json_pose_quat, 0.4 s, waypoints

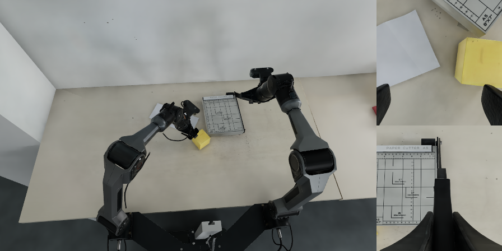R 420 -267 248, 41 2 -91, 1 -100 -1, 17. L 377 21 101, 21 -25 -95, -77 -64 0, 93. Camera -101 47 988, 48 -3 -87, -7 -100 0
{"right": {"position": [0.420, -0.267, 0.248], "rotation": [0.007, -0.978, -0.002, -0.211], "gripper": 0.017}, "left": {"position": [0.377, 0.021, 0.101], "rotation": [0.068, 0.892, -0.421, 0.148], "gripper": 0.093}}

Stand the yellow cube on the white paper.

{"right": {"position": [0.440, -0.266, 0.259], "rotation": [0.005, -0.966, -0.011, -0.256], "gripper": 0.012}, "left": {"position": [0.329, -0.022, 0.104], "rotation": [0.070, 0.872, -0.468, 0.122], "gripper": 0.099}}
